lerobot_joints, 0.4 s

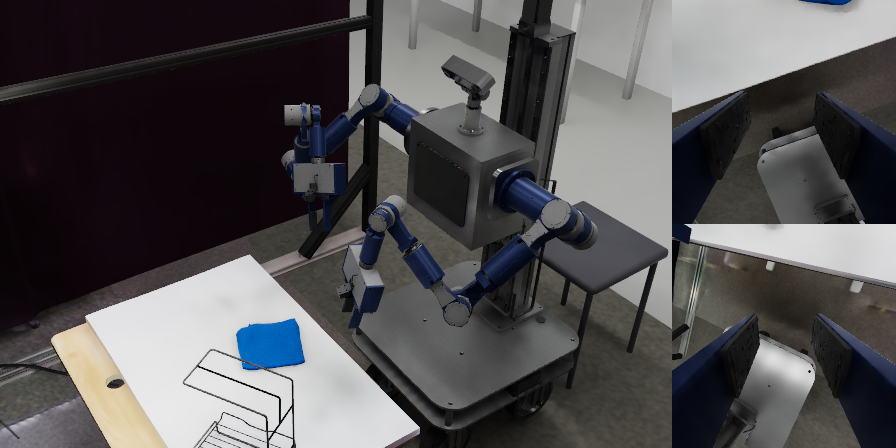R joints -47 74 82 -129 67 133 41, 402 -188 164, 23 41 -88, 36 -88 -31, 40. L joints -132 -105 137 -99 -26 123 -48, 492 102 93, 14 -16 -98, -30 -95 11, 47. Torso joints 277. Base. Head 0 34. Camera 1340 1350 1402, -45 -69 -56, -84 54 0
{"right_j1.pos": -46.8, "right_j2.pos": 73.8, "right_j3.pos": 81.7, "right_j4.pos": -129.3, "right_j5.pos": 66.8, "right_j6.pos": 133.1, "right_j7.pos": 41.4, "right_grip.pos": 47, "left_j1.pos": -132.0, "left_j2.pos": -104.7, "left_j3.pos": 137.1, "left_j4.pos": -99.1, "left_j5.pos": -26.1, "left_j6.pos": 123.0, "left_j7.pos": -47.8, "left_grip.pos": 55, "t1.pos": 277.1, "forward.pos": 0.0, "left.pos": 0.0, "turn_left.pos": 0.0, "pan.pos": 0.0, "tilt.pos": 33.7}

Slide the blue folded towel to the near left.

{"right_j1.pos": -46.8, "right_j2.pos": 73.8, "right_j3.pos": 81.7, "right_j4.pos": -129.3, "right_j5.pos": 66.8, "right_j6.pos": 133.1, "right_j7.pos": 41.4, "right_grip.pos": 46, "left_j1.pos": -132.1, "left_j2.pos": -104.7, "left_j3.pos": 137.1, "left_j4.pos": -99.1, "left_j5.pos": -26.1, "left_j6.pos": 123.0, "left_j7.pos": -47.8, "left_grip.pos": 54, "t1.pos": 277.1, "forward.pos": 19.7, "left.pos": 3.2, "turn_left.pos": 0.0, "pan.pos": 0.0, "tilt.pos": 33.7}
